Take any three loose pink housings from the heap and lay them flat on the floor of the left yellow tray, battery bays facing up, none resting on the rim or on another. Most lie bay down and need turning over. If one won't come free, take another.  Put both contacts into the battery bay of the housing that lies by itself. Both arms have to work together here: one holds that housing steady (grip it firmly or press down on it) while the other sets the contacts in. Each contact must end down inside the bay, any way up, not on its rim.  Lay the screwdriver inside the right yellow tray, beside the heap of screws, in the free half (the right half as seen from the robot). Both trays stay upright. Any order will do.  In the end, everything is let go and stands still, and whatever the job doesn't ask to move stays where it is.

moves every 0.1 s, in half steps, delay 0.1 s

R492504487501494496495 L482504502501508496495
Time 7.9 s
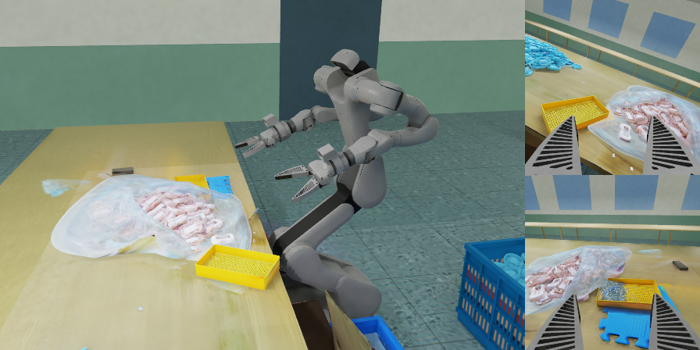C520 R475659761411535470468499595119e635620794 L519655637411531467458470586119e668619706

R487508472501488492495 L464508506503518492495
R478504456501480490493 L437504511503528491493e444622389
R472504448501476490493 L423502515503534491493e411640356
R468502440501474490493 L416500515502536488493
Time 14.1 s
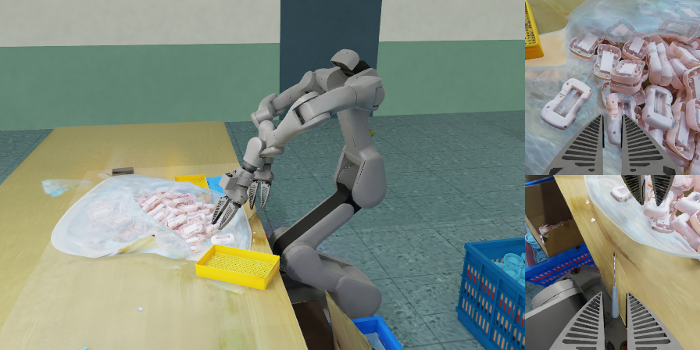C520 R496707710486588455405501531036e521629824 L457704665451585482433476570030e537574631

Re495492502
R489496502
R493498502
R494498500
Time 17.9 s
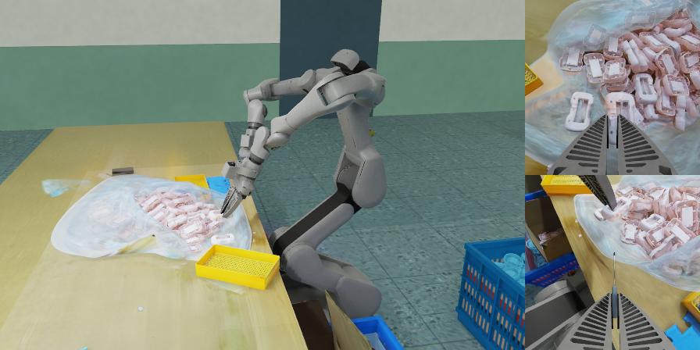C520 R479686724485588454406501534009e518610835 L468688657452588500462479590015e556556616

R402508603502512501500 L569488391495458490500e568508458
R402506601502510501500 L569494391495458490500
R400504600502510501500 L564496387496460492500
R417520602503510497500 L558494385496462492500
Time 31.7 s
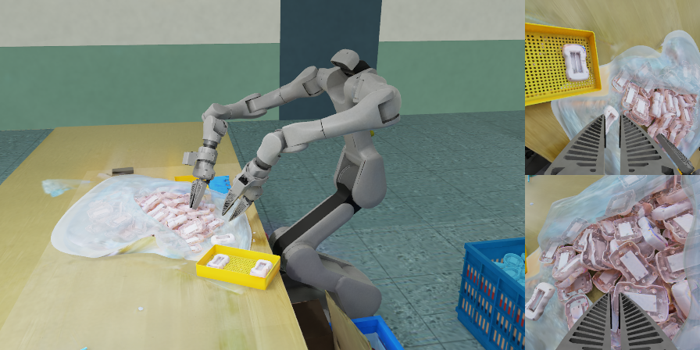C520 R432695686476586456439522576012e498622788 L472675632448580529430440540024e588567602

L515470577547516528500
L517474576547516528500
L517476576547518528500
L519480579546518525500
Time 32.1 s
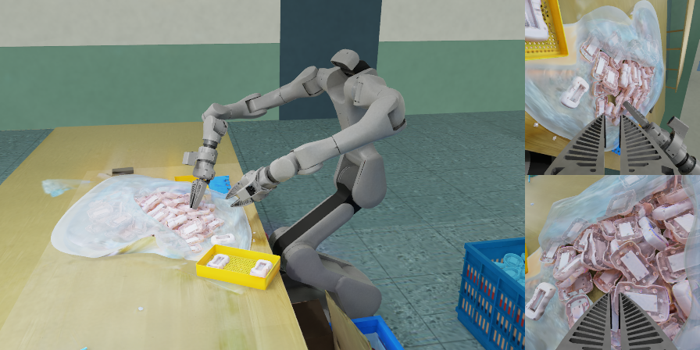C520 R432695686476586455439522576012e498622788 L473667648439552559450416523024e588573601

L517480583546518525500
L518482585546520525500
L518484585546520525500
L517488578541518521500e432588529
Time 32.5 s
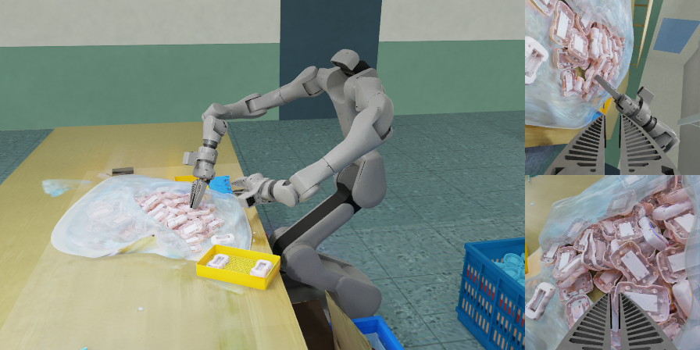C520 R432695686476586455439522576012e498622788 L475660661440522577469405502024e577582603

L515492571538514518500e442586532
L517508542523508506500
L508512520507504498500
hold
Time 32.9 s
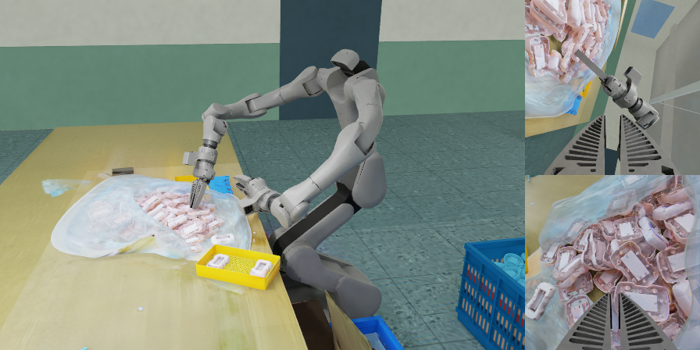C520 R432695686476586455439522576012e498622788 L478659672445500584478404485024e568595608

hold
L497496501
L497496501
L497496501
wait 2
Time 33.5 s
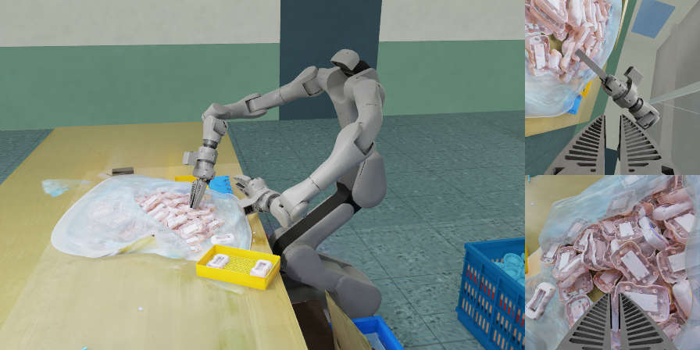C520 R432695686476586455439522576012e498622788 L477659672445500584478404485024e567595608

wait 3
R500500500500500500495 L500500500500500500540
R500500500500500500495 L500500500500500500540
R500500500500500500495 L500500500500500500532
L500500500500500500514
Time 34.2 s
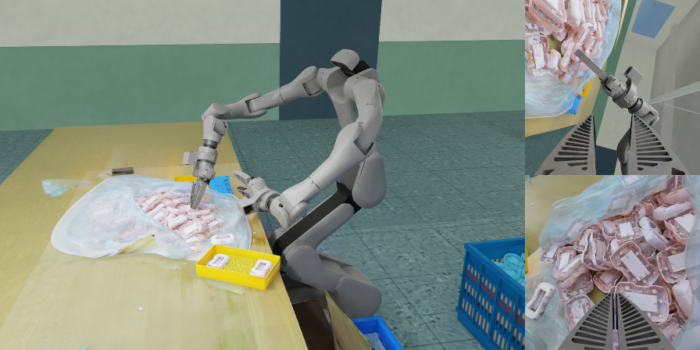C520 R432695686476586455439522576003e498622788 L477658672445500584478404485067e567595608

L500500500500500500507
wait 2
R500502500500500500507
R502502501
R499500502
R501466496
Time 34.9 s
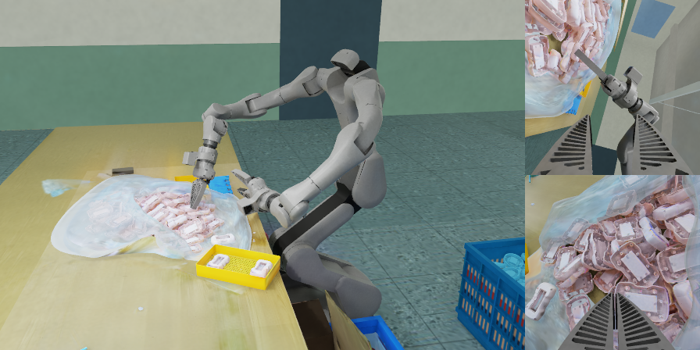C520 R432695686476586455439522576003e498622788 L477658672445500584478404485073e567595608

R503430491
R514402486489494507500
R523392483478488515500
R537428496472484520500
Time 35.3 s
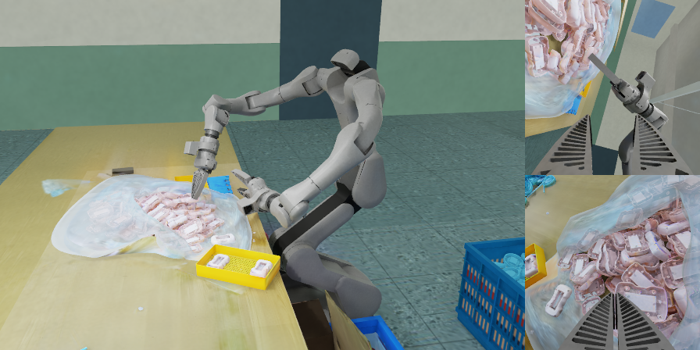C520 R436678682475582448435526571003e498621794 L477658672445500584478404485073e567595608

R543460505469482521500
R547482510470482519500
R547486512470482519500
R547488512467482520500
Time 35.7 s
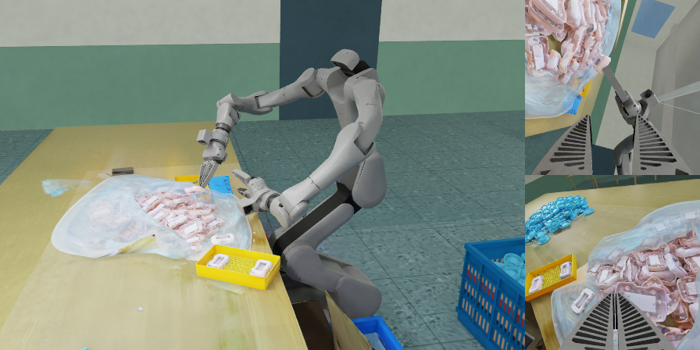C520 R444669681473565429423529557003e506624811 L477658672445500584478404485073e567595608

R547490512467482520500
R548492513469482521500
R545488510469484521500
R545486510467482520500
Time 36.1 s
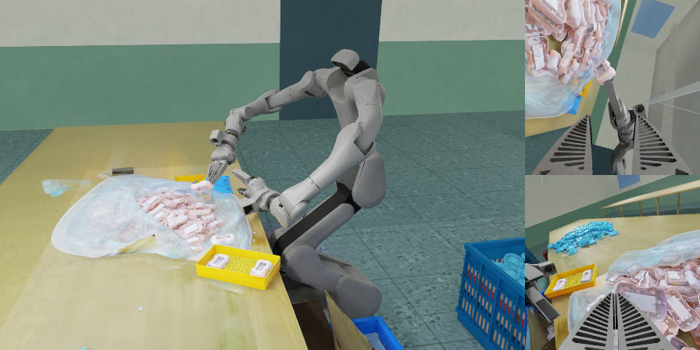C520 R454665682476540411411528537003e522626827 L477658672445500584478404485073e567595608

R544486507467482520500
R539492510467482520500e553538506
R542492507467482520500e546550489
R541490504466482518500
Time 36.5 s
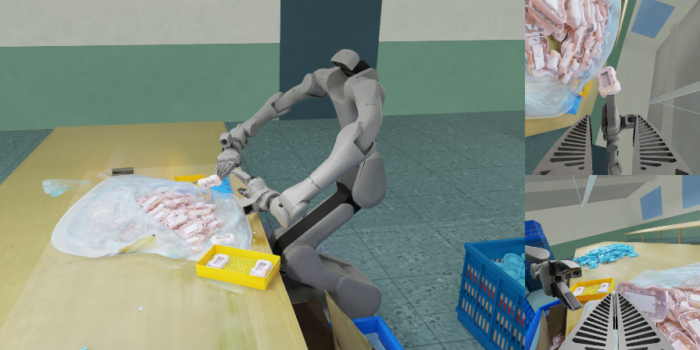C520 R463661683485514402404520518003e531631830 L477658672445500584478404485073e567595608

R542488502465482520500
R538490501467482520500
R538488501467482520500
R532488499468484518500
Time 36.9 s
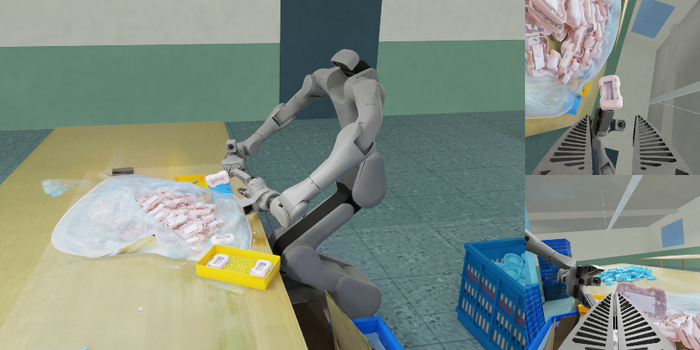C520 R471658684497493400401510502002e535641823 L477658672445500584478404485073e567595608

R525486494471486517500
R513488494483494511500
R499490496494500504500
R498496499
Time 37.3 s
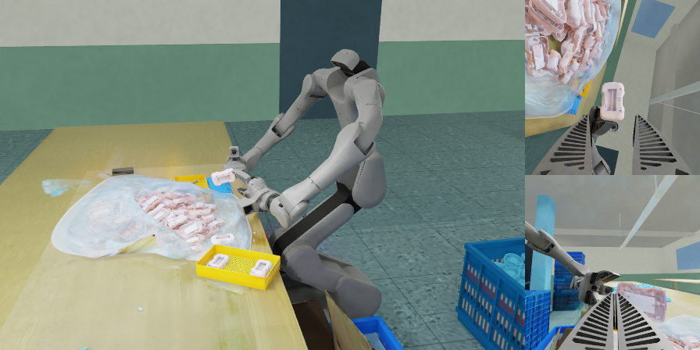C520 R476657684506478403400501494002e536648811 L477658672445500584478404485073e567595608

R498498499
R496496499
R496496501
R497498501
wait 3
L495500515501498503500
L489500530503496503500
L484502539
L481504540502496501500
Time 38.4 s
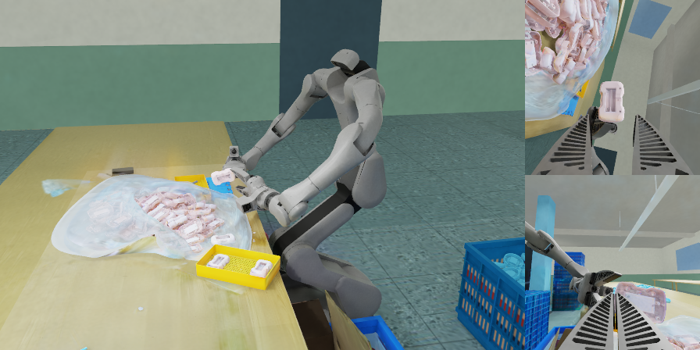C520 R475657684506478403400501494002e536648811 L475658677444497583480404483073e567595608

L481502536
L484504533
L487504525
L489502519
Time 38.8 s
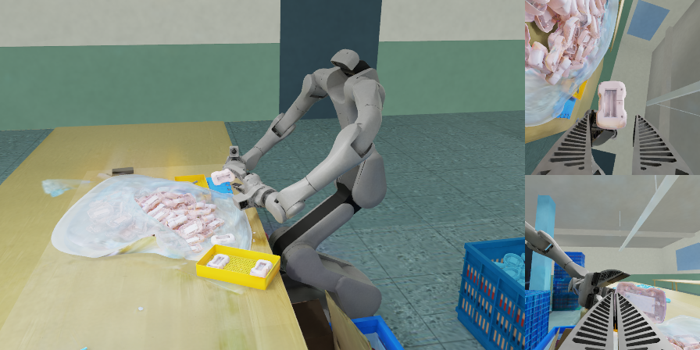C520 R475657684506478403400501494002e536648811 L471657683443497582480404482073e566596609

L492502512
L495502509
L496502505e507506498
hold
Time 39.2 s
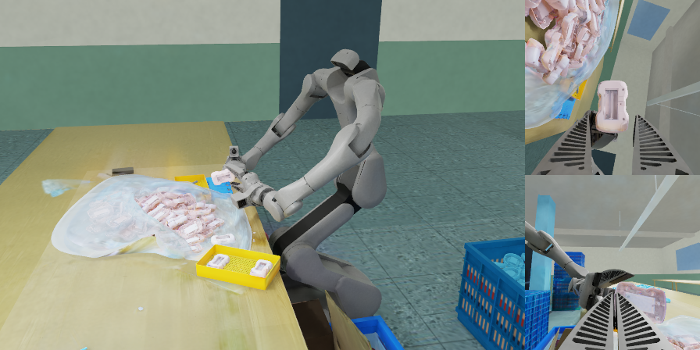C520 R475657684506478403400501494002e536648811 L469657686443496582481403482073e566596609

L504508499
L503508497
L503504497
L503504499
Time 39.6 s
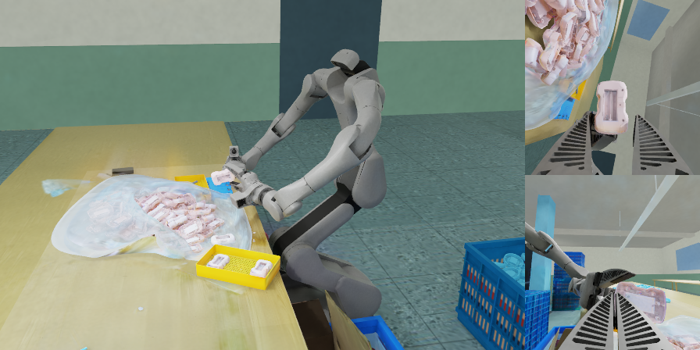C520 R475657684506478403400501494002e536648811 L470657686443497582480404482073e566597609

hold
hold
hold
hold
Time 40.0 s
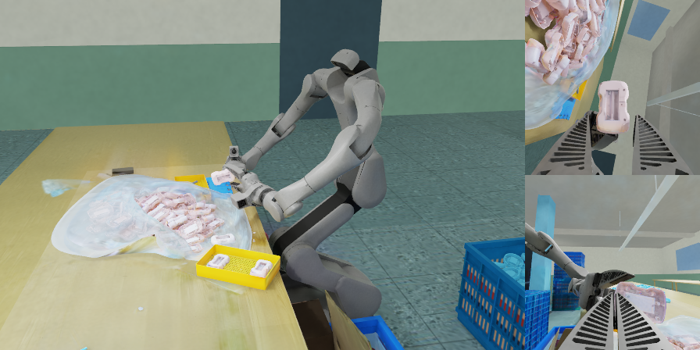C520 R475657684506478403400501494002e536648811 L470658685443497582480404482073e566597609

L500500500500500500495
L500500500500500500495
L500500500500500500493
L500500500500500500493
L500500500500500500493
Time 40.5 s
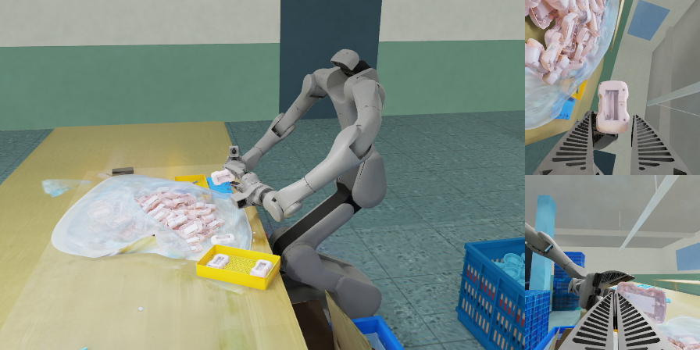C520 R475657684506478403400501494002e536648811 L470658685443497582480404482063e566597609

L500500500500500500493
L500500500500500500493
L500500500500500500493
L500500500500500500493
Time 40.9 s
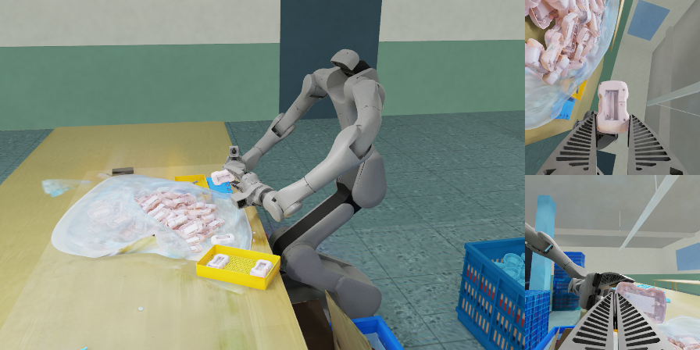C520 R475657684506478403400501494002e536648811 L470658686443497582480404482053e566597609

L500500500500500500493
L500500500500500500495
R501500498500500500514 L500500500500500500495
R500500500500500500509 L500500500500500500507
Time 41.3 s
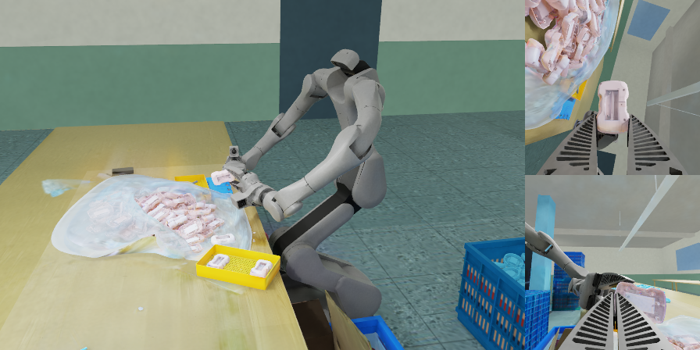C520 R475657684506478403400501494007e536648811 L470658686443497582480404482052e566597609

hold
hold
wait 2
R499506525
R497512550
